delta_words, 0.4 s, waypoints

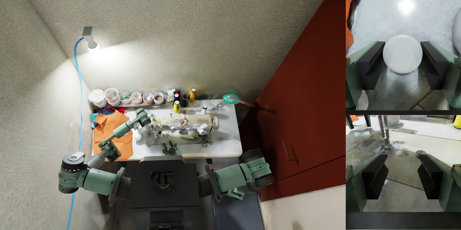R -52 1387 512, -39 35 85, 91 0 41, 35. L -271 1407 667, -17 97 16, 69 0 73, 38. Camera 1428, -1 88 48, 100 1 0

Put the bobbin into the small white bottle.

R right 19 down 8 away 14 tipnear 2 cw 7 tipright 1 open 1 L left 2 down 4 near 2 tipaway 0 open 16
